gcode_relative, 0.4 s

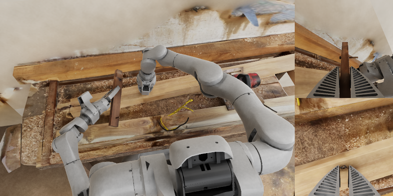R 580 45 95, 12 5 -99, 20 98 7, 22. L 542 205 221, 75 -60 -26, -26 -64 72, 27. Camera -115 138 1203, 51 -8 -86, -16 -99 0

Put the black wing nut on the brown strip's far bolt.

T1 G91 G1 X0.6 Y-1.2 Z-0.2 A0.0 B0.1 C0.2 S36.7
T2 G91 G1 X0.0 Y0.0 Z0.0 A0.0 B0.0 C0.0 S0.0
